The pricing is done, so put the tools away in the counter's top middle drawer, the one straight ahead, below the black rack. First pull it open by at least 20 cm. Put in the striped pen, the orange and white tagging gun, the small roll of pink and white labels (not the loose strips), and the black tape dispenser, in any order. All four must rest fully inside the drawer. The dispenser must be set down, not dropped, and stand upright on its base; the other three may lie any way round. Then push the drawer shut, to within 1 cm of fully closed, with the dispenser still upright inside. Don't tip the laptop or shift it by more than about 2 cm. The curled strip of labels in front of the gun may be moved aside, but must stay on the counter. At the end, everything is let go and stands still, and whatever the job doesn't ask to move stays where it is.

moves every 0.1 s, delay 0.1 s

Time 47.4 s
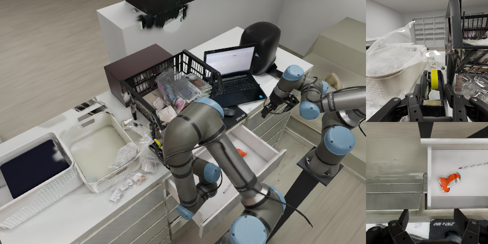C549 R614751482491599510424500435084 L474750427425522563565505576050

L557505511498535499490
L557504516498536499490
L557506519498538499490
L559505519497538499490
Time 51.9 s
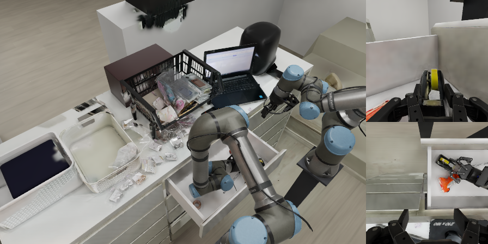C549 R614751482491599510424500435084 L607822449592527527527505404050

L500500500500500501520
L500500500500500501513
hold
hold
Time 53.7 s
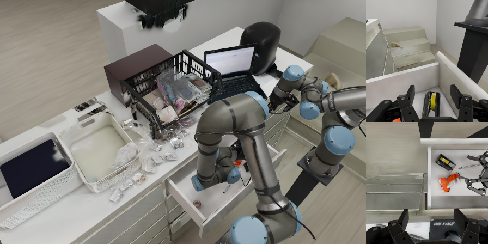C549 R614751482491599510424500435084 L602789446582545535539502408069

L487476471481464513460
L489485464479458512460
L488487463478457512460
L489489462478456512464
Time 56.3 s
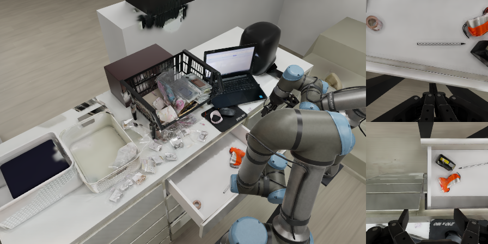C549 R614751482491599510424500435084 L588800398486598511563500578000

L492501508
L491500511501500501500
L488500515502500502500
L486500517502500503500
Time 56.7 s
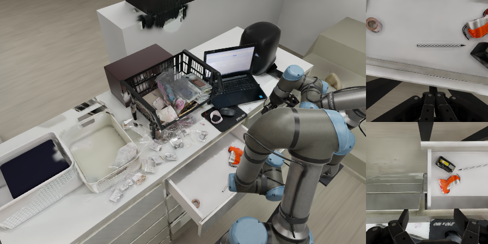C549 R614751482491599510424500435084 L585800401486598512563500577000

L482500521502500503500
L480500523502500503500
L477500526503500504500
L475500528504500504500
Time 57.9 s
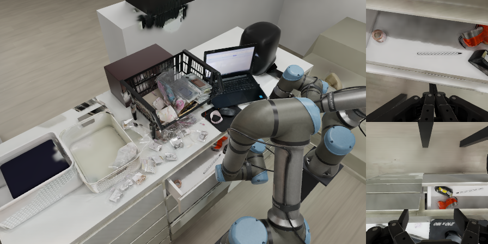C549 R614751482491599510424500435084 L559800431471593524564500577000

L472500532504500504500
L473500530504500504500
L476500527503500504500
L478500524502500504500
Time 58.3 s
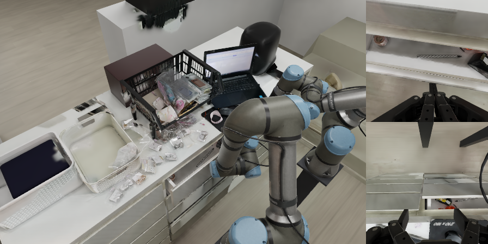C549 R614751482491599510424500435084 L549800442466590528564500577000

L482500521502500503500
L484501518502500503500
L487501515
L488501513502500502500
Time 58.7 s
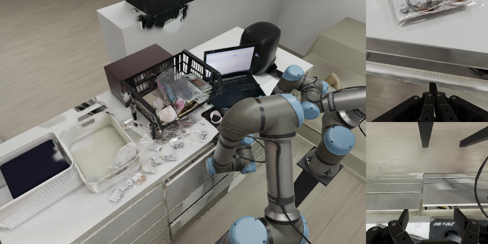C549 R614751482491599510424500435084 L543799449463588530564500577000

L492500509
L494500507
L497500503
L498501502
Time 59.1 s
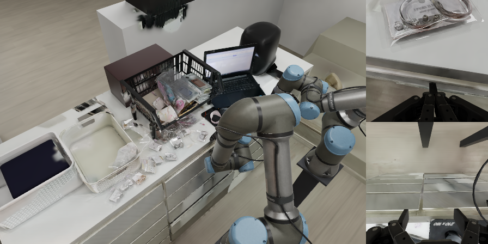C549 R614751482491599510424500435084 L540799453462587532564500577000

hold
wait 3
L505496490
L511491481
L515479466500500500540
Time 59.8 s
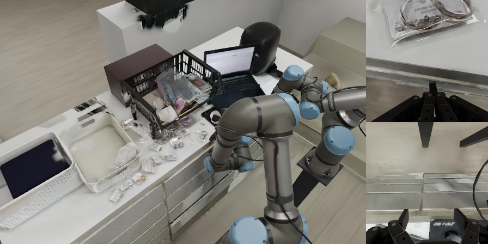C549 R614751482491599510424500435084 L541799451462587532564500577000

L516471460500500500540
L513472462500500500540
L510478471500500500540
L505489485500500500540
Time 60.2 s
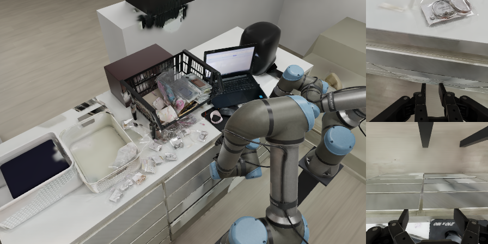C549 R614751482491599510424500435084 L546790438462587531564500577034

L502495494500500500540
L501500500500500500534
L501500500500500500522
L501500499500500500509
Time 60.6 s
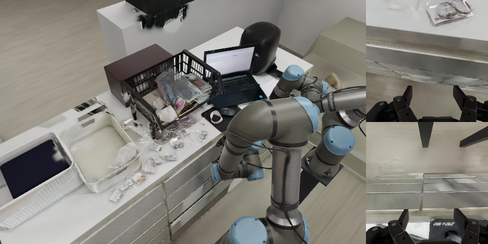C549 R614751482491599510424500435084 L547788436462587532564500577082

hold
hold
hold
hold
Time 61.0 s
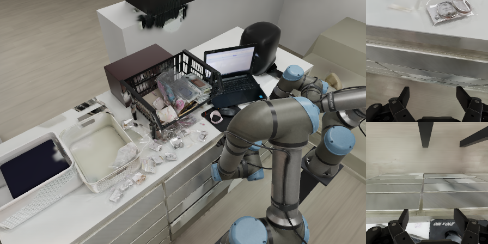C549 R614751482491599510424500435084 L547788435462587532564500577087

hold
hold
hold
hold
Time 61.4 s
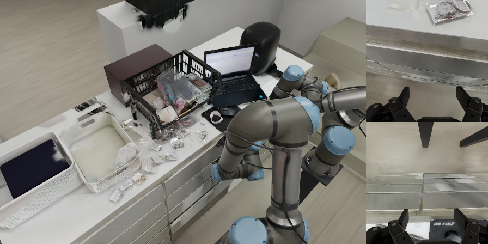C549 R614751482491599510424500435084 L547788435462587532564500577087

hold
hold
hold
hold
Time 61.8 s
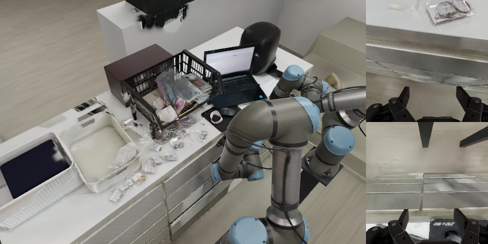C549 R614751482491599510424500435084 L547788435462587532564500577087

done
